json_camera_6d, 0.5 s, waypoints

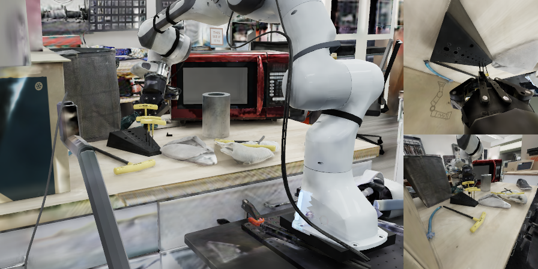R -178 -29 1438, -14 92 -37, 97 6 -22, 3. Camera 415, 0 -97 -25
{"arm": {"position": [-0.178, -0.029, 1.438], "rotation": [0.179, 0.394, 0.902, 0.974, 0.058, -0.218], "gripper": 0.003}}

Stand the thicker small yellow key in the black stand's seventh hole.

{"arm": {"position": [-0.177, -0.021, 1.438], "rotation": [0.177, 0.390, 0.903, 0.974, 0.061, -0.217], "gripper": 0.000}}
